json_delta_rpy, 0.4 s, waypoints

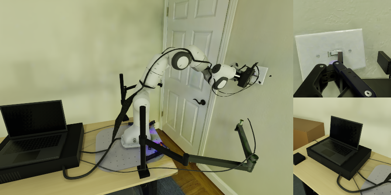R -75 -836 403, -9 -95 -29, 5 29 -96, 59. Camera -830 206 740, 87 -26 -43, -28 -96 0

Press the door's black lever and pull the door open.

{"arm": {"position": {"x": 153.3, "y": 70.1, "z": -100.5}, "rotation": {"roll": 12.6, "pitch": -7.3, "yaw": 8.2}}}
